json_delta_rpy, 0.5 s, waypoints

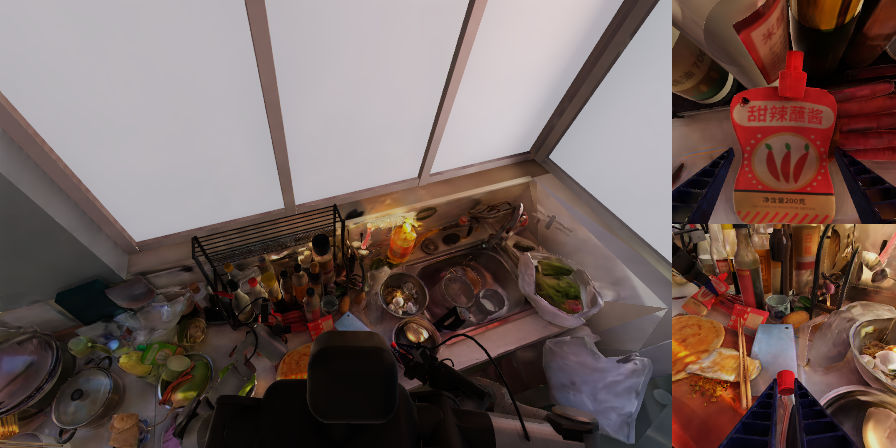R 264 -210 151, 65 68 -34, 72 -69 0, 17. L 360 255 59, 50 16 -85, 18 -98 -8, 95. Camera -50 6 1248, 62 -1 -79, -1 -100 1

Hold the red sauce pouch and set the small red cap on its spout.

{"right": {"position": {"x": 0.1, "y": 0.0, "z": 0.1}, "grip": 0.00}, "left": {"position": {"x": 3.5, "y": 1.1, "z": -5.6}, "rotation": {"roll": -0.1, "pitch": -0.1, "yaw": -0.1}, "grip": 0.90}}
